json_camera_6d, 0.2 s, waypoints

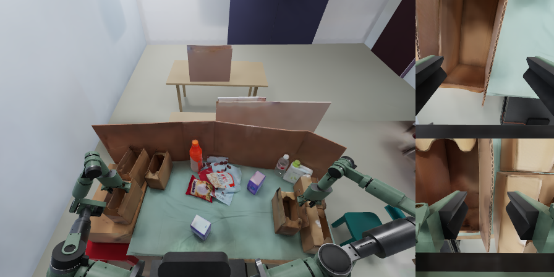R 538 362 1052, 0 67 74, 99 8 -7, 43. L -485 294 1060, 1 66 76, 100 -4 2, 75. Camera 1254, -1 -67 -75
{"right": {"position": [0.538, 0.362, 1.052], "rotation": [0.110, -0.740, 0.664, 0.994, 0.082, -0.073], "gripper": 0.043}, "left": {"position": [-0.485, 0.294, 1.060], "rotation": [-0.043, -0.754, 0.655, 0.999, -0.040, 0.020], "gripper": 0.075}}

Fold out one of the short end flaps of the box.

{"right": {"position": [0.534, 0.362, 1.054], "rotation": [0.109, -0.735, 0.669, 0.994, 0.075, -0.080], "gripper": 0.045}, "left": {"position": [-0.483, 0.295, 1.060], "rotation": [-0.043, -0.755, 0.655, 0.999, -0.039, 0.021], "gripper": 0.075}}
